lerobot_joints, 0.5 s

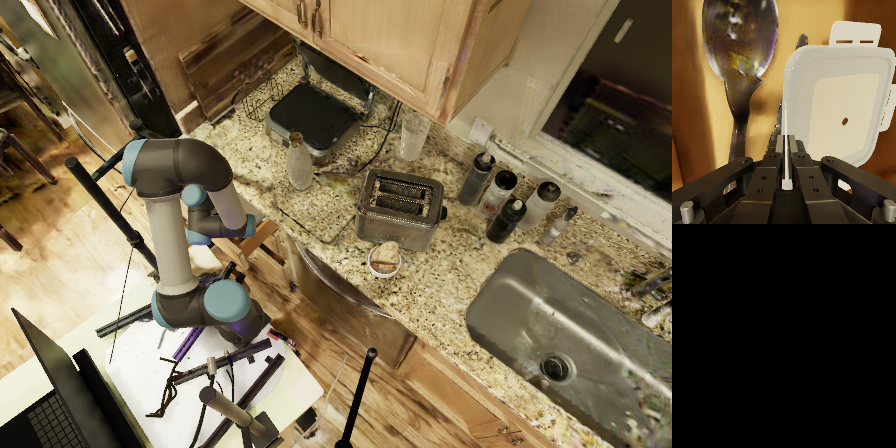R joints -137 -50 138 -195 -105 -48, 285 361 -112, 38 0 -92, 92 -3 38, 3. Camera -110 -497 1435, 35 30 -89, 65 -76 0
{"j1.pos": -137.1, "j2.pos": -49.9, "j3.pos": 137.6, "j4.pos": -194.6, "j5.pos": -104.9, "j6.pos": -47.8, "grip.pos": 3}

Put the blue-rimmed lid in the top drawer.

{"j1.pos": -137.1, "j2.pos": -48.4, "j3.pos": 136.9, "j4.pos": -195.5, "j5.pos": -105.4, "j6.pos": -48.0, "grip.pos": 0}
